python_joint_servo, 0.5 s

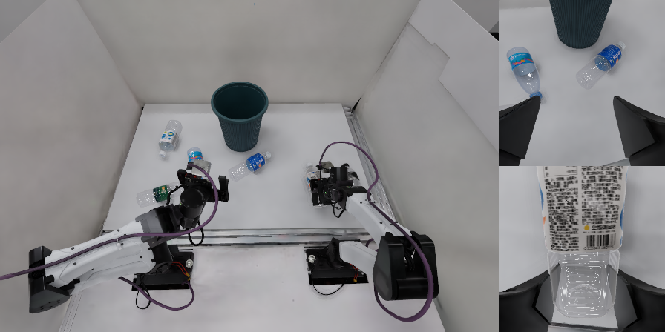R joints 0 65 28 -23 -3 -6, 231 -294 30, 49 6 -87, 14 -99 1, 56. L joints -62 47 35 -8 -45 -19, 229 122 218, 94 -24 -25, -23 -97 8, 93. Camera -109 10 854, 52 -2 -86, -2 -100 1
right.servo_j([0.009, 1.140, 0.486, -0.406, -0.057, -0.100])
right.gripper.move(0.056)
left.servo_j([-1.086, 0.822, 0.614, -0.144, -0.792, -0.332])
left.gripper.move(0.093)

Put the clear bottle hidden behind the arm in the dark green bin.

right.servo_j([0.234, 0.768, 0.559, -0.543, -0.079, -0.010])
right.gripper.move(0.049)
left.servo_j([-0.960, 1.175, 1.145, -0.494, -0.328, -0.660])
left.gripper.move(0.068)
